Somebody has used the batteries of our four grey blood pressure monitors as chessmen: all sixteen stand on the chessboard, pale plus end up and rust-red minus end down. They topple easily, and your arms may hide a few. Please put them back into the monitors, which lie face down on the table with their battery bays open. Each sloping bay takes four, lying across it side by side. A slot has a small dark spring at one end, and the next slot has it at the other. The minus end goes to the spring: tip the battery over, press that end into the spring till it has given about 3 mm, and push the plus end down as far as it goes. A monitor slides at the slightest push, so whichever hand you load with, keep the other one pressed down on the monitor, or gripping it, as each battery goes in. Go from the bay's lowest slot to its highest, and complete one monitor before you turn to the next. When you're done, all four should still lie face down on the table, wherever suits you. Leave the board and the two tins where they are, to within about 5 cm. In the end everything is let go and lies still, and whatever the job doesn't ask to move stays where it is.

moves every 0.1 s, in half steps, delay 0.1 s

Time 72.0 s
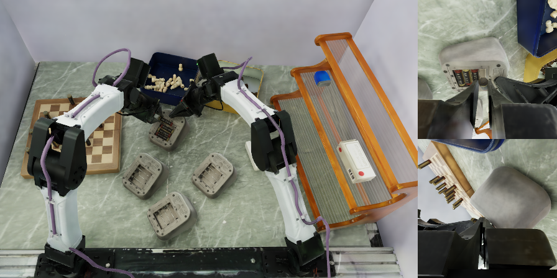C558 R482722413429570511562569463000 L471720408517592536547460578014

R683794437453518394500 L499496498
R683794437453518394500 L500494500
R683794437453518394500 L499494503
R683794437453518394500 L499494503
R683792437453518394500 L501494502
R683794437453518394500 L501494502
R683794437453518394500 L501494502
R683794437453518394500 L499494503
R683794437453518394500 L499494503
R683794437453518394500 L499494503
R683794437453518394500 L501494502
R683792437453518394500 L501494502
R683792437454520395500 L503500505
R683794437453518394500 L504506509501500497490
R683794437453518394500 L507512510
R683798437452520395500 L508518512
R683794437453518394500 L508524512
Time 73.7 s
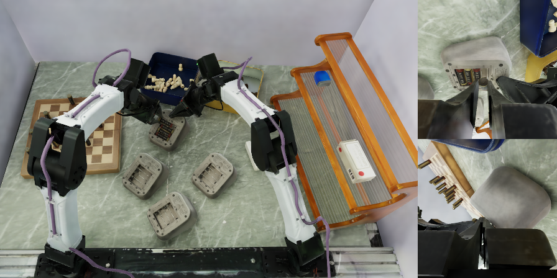C558 R482722413429570511562569463000 L471720407517592535547461579013

R683794437453518394500 L509530513498500497490
R683794437453518394500 L508532512
R683794437453518394500 L507536510
R683794437453518394500 L507532510
R683794437453518394500 L507528510
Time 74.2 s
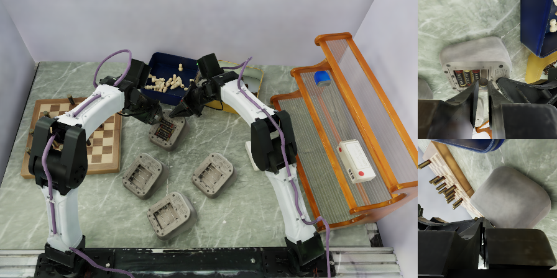C558 R482722413429570511562569463000 L472721407518592535547461579013

R683794437453518394500 L506526508
R683792437453518394500 L504526509
R683794437453520394500 L504526509
R683794437453518394500 L505528507
R683794437453518394500 L505524507
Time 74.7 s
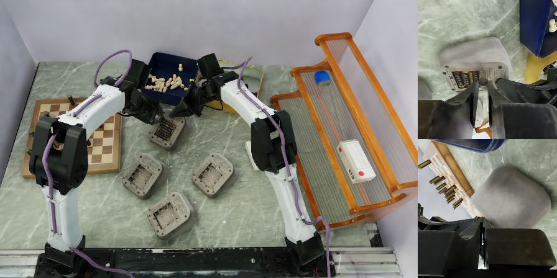C558 R482722413429570511562569463000 L472723408519592535547461579013

R683794437453520394500 L503514505
R683792437453518394500 L501504502
R683794437453518394500
R683794437453518394500
R683794437453518394500
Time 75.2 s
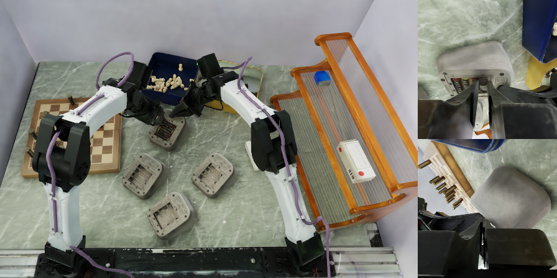C558 R482722413429570511562569463000 L472725409519592535547461579013

R683794437453518394500
R683794437453518394500 L501504497501500502490
R683792437453520394500 L501508494502500503490
R683792437453518394500 L507516485499502503490
R683794437453520394500 L515522475494504502490
R683794437453518394500 L529524458485510496490
R683794437453518394500 L544528440478516493490
R683794437453520394500 L548536435472520488490
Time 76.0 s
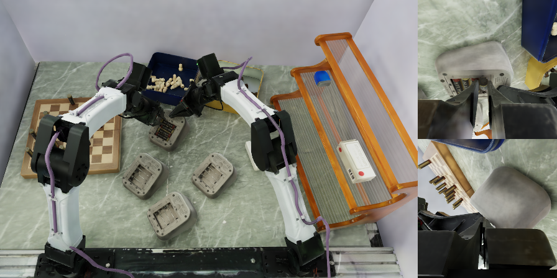C558 R482722413429570511562569463000 L473725409520591536546459579013

R683794437453520394500 L545542435470522484490
R683794437453518394500 L535552445467522484490
R683794437453518394500 L526562450466522482490
R683794437453520394500 L526558450468522486490
R683792437454518395500 L527552447472522490490
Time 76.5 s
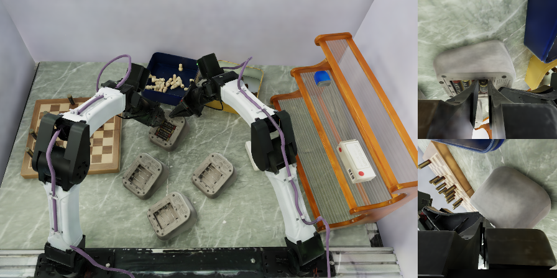C558 R482722413429570511562569463000 L473727409526591532545459580014

R683794437454518395500 L527550447473520497490
R683794437453520394500 L527550447474520498490
R683796437453520394500 L527548447474518498490
R683796437453520394500 L527550447474518498490
R683794437453520394500 L527550447474518498490
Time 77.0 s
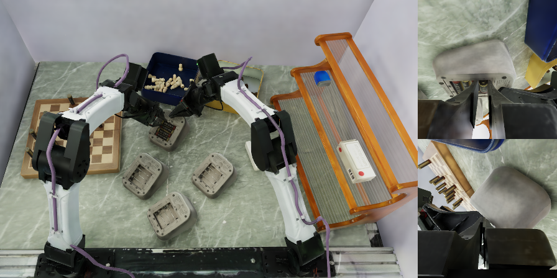C558 R482722413429570511562569463000 L473727409528591531545459579013

R683796437453520394500 L527548447474518498490
R683796437453520394500 L515520473489508498490
R683796437453520394500 L503490501502500499490
R683796437453520394500 L504492499502500499514
R683796437453520394500 L505494497502500499509
R683796437453520394500 L505494497502502499508
R683796437452520395500 L507494503
R683796437453520394500 L508492504
R683794437453520394500 L508492504
R683794437454518395500 L514448503512502496500
R683794437453520394500 L521402502523502494500
R683796437453520394500 L520400501523502494500
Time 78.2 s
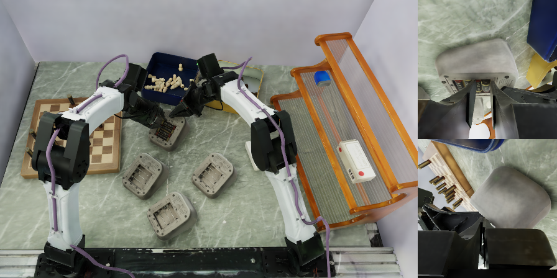C558 R482722413429570511562569463000 L474727408528591530545460580021

R683796437452520395500 L514406503522500492500
R683796437453520394500 L502442503512498496500
R683794437453520394500 L494482502
R683794437454520395500 L492512498495498503486
R683794437453520394500 L491524497492498506486
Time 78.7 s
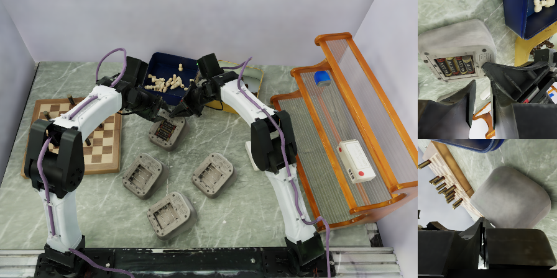C558 R482722413429570511562569463000 L477716408532586538544450574019

R683796437452520395500 L491546497487498506490
R683800437452520395500 L491568494481498508500
R683794437453520394500 L490582492480498509500
R683794437453520394500 L489580491480498509500
R683794437453520394500 L479582490481496515500
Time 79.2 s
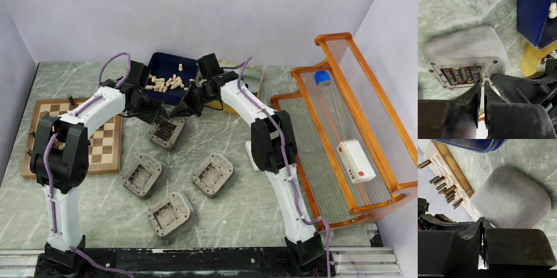C558 R482722413429570511562569463000 L477723408530589533545456577005

R683794437452520395500 L472590490482494520500
R683794437453520394500 L469584490485494520500
R683794437453518394500 L468578488485494520500
R683794437453520394500 L468576488485494520500
R683792437454520395500 L468576488485494520500
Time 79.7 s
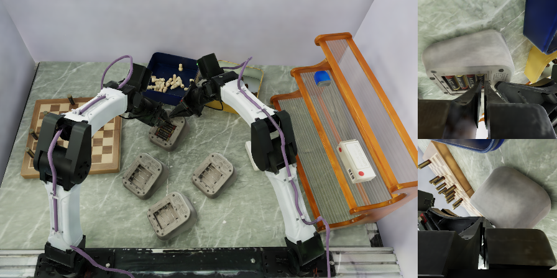C558 R482722413429570511562569463000 L477726408531590531545457578005

R683794437453520394500 L468576488485494520500
R683794437452520395500 L468576488485494520500
R683800437452520395500 L468576488485494520500
R683794437452520395500 L468576488485494520500
R683794437453520394500 L483534493492496510500
R683794437453520394500 L499492498500500500500
R683794437453520394500 L494482495
R683792437453520394500 L490472490
R683792437453520394500 L488462486
R683794437452520395500 L486450483
R683794437452520395500 L484448487497500507500
R683794437453520394500 L484450491497498509500
R683794437453520394500 L486456500495498513500
R683794437453520394500 L486458507496498515500
R683794437453520394500 L488478504496498515500
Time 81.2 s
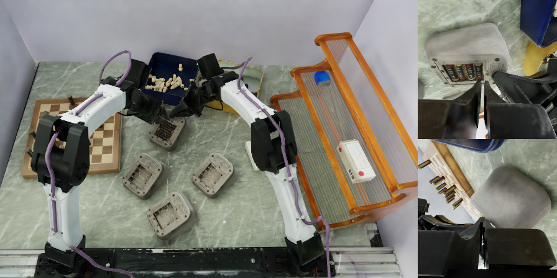C558 R482722413429570511562569463000 L477719408530590532546457578005

R683794437453520394500 L485506496492498513500
R683794437453520394500 L485534489489498512500
R683794437453520394500 L485542489489498512500
R683794437453520394500 L486538490491498511500
R683794437453520394500 L486536490492500510500
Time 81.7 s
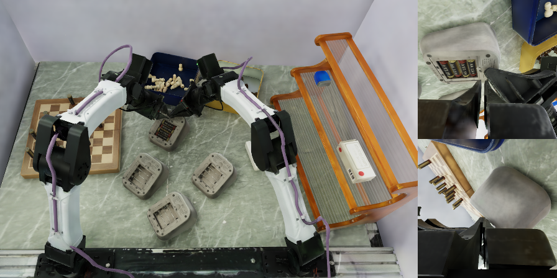C558 R482722413429570511562569463000 L477718409528591532546458578005

R683794437453518394500 L487530492494500509500
R683794437453520394500 L488524494496500508500
R683792437453520394500 L489520495496500508500
R683794437453520394500 L489518495496500508500
R683794437453520394500 L489516498496500508500
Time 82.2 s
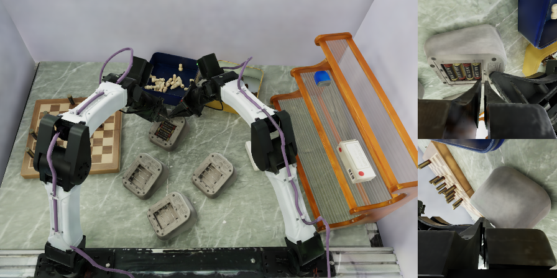C558 R482722413429570511562569463000 L477721408528591531546459579005

R683794437452520395500 L489516498496500508500
R683794437453520394500 L491514497495500506500
R683792437453520394500 L492510496496500505500
R683794437453520394500 L495502496
R683794437453520394500 L495496496
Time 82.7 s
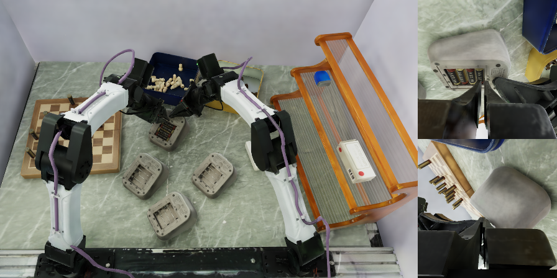C558 R482722413429570511562569463000 L476723408525592529547462580005

R683794437452520395500 L498494497
R683792437452518395500 L499494498
R683794437453520394500 L498492501
R683792437453518394500 L499492503
R683794437453520394500 L501492504
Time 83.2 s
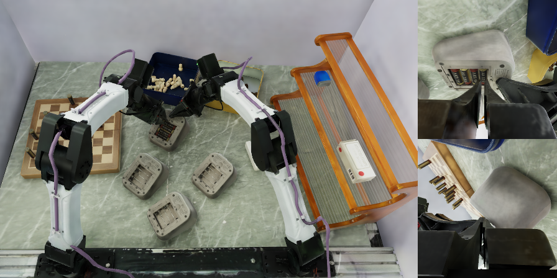C558 R482722413429570511562569463000 L475724407524593528548464580005

R683794437454520395500 L501492504
R683792437454520395500 L501492504
R683794437452520395500 L501492504
R683800437452520395500 L501492504
R683798437452520395500 L502492503
R683794437452520395500 L502494503
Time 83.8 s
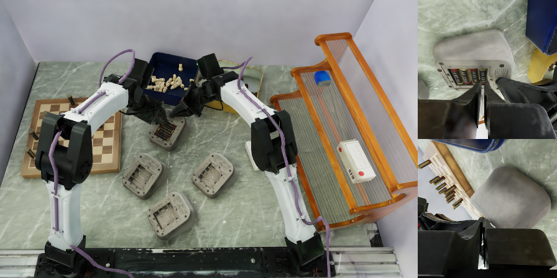C558 R482722413429570511562569463000 L475723407524593528548463580005

R683794437452520395500 L501496502
R683794437452520395500 L501496502
R683794437452520395500 L501496502
R683792437452520395500 L501496502
R683794437452520395500 L502504503
R683794437452520395500 L501512504501500502500
R683794437452520395500 L501524504497500502500
R683794437452520395500 L499536503495500503500
R683794437452520395500 L498544501492500503500
R683794437452520395500 L499552498491500504500
R683792437452520395500 L493562497490500507500
R683794437452520395500 L489566495490498510500
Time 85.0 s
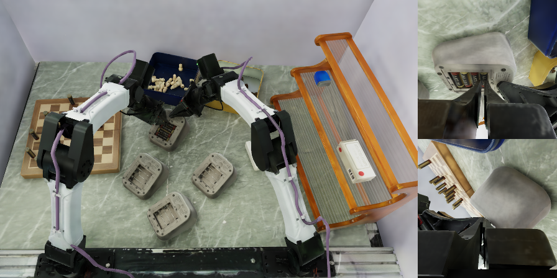C558 R482722413429570511562569463000 L475726407524594526548466581005

R683792437452520395500 L481582494489498515500
R683792437452520395500 L472604488486496522500
R683794437452520395500 L473602489486496522500
R683794437452520395500 L473600489486496522500
R683794437452520395500 L470600489486496522500
R683794437452520395500 L470600489486496522500
R683792437452520395500 L472600488486496522500
R683794437452520395500 L470600489486496522500
R683794437452520395500 L472600490486496522500
R683794437452520395500 L472600490486496522500
R647762449460516411500 L483534490495502511500
R614732460466514426500 L494468492504506502500
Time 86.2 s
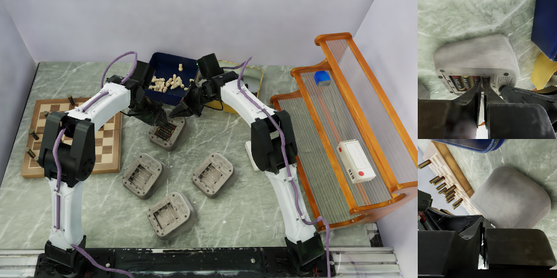C558 R482722413429570511562569463000 L475727407523594525548466581005

R581670476475512447500 L477424506535530505500
R548622491483510468500 L461380517566552511500
R527574496489506481500 L422372520592564521524
R508530497494502495500 L384390526608564533524
R515522490492500491500 L364438518604554545518
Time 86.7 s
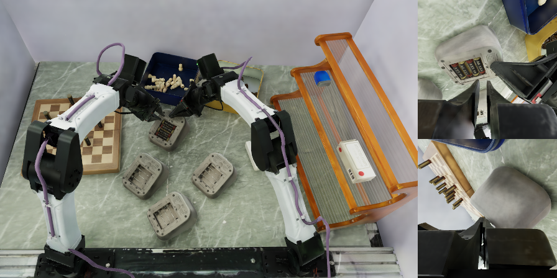C558 R481722413429569511562569463000 L468710406529583549568447551027

R519512482489498488500 L363472517597546557500
R517484461507472478500 L378484509592538566500
R513454442526446470500 L382476506592534570500
R497454415542418469500 L381462497591524576500
R488478384546402468500 L377454490589518580500
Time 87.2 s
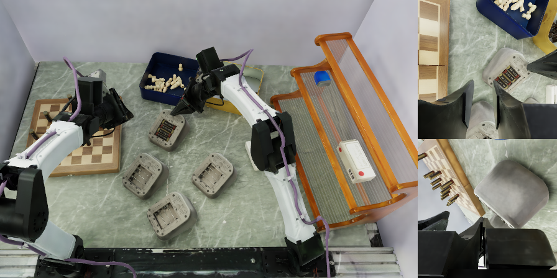C558 R483715412432573510569568476000 L446709402521562575589457511028

R477514365541398467500 L379470469574506575500
R475532369539402468500 L381490451558498570500
R471516394541412479500 L390496447546486553500
R467502413543420488500 L397492450541480538500
R464490420535436495500 L421506470528482522500
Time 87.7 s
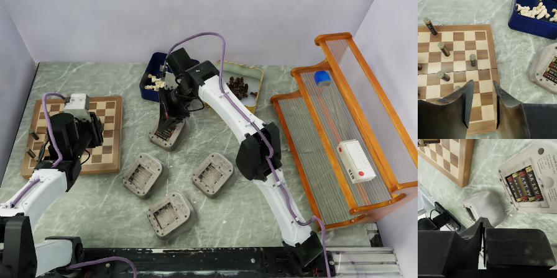C558 R473711391440580496573557537000 L425709392504538592600492499028

R461482422529448500500 L439526486516486513500
R481500423514464495500 L466544497505492507500
R498496431507476495500 L482556498495496503500
R511490456505486497500 L491544497
R514488478504492499500 L493526497
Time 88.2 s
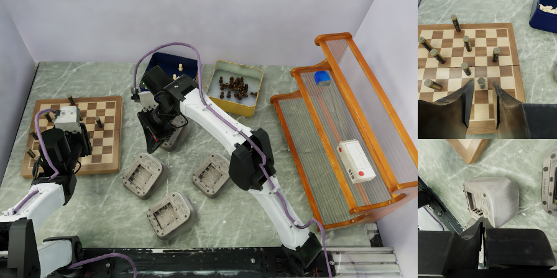C558 R467714374446583485561551560000 L417713389495534594600499505028

R511486498507496503500 L493516497
R510490500506498501500 L493514497
R508486502506498501500 L494516495
R505478504507498503500 L494518495
R505478504507498503500 L494516495
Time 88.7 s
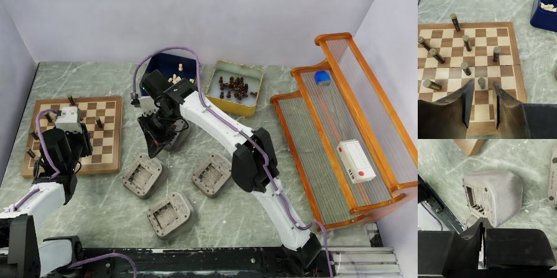C558 R468715372447583484561550561000 L417714389495534594600500505028

R507478503507498503500 L496508498
R507478503507498503500
R506482501 L499496503
R504492502
R503506501
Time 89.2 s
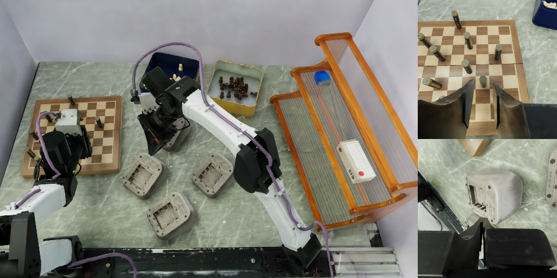C558 R468711373445583487559549564000 L416715389495533594600500506028

R503514501 L501504497
R503514501 L501504497
R501510502 L501504497
R499508503
R499508503
